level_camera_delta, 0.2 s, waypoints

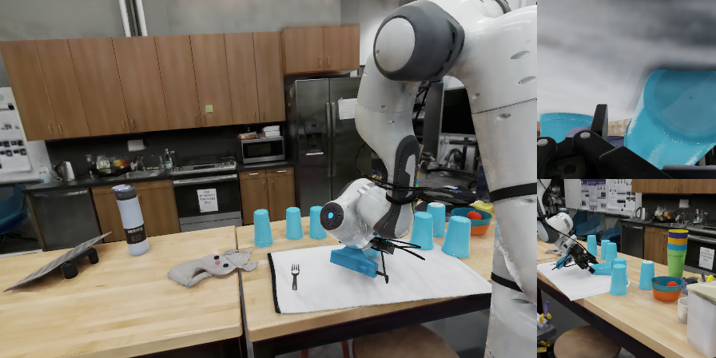R 319 468 789, 55 62 56, -71 0 70, 88. Camera 494, -2 25 97, 100 9 0

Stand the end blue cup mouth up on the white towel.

R500497501497500503500
